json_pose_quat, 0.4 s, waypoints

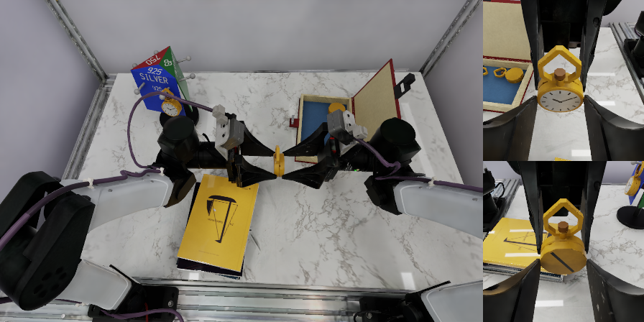R 275 -36 193, 1 100 1, 100 -1 1, 51. L 274 -3 193, 1 -100 0, -100 -1 1, 51. Camera -3 24 704, 48 7 -87, 5 -100 -5
{"right": {"position": [0.275, -0.036, 0.193], "rotation": [0.500, -0.497, -0.496, -0.507], "gripper": 0.051}, "left": {"position": [0.274, -0.003, 0.193], "rotation": [0.499, 0.507, -0.494, 0.500], "gripper": 0.051}}

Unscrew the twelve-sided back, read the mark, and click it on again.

{"right": {"position": [0.271, -0.036, 0.193], "rotation": [0.440, -0.438, -0.546, -0.562], "gripper": 0.038}, "left": {"rotation": [0.498, 0.504, -0.496, 0.502], "gripper": 0.038}}
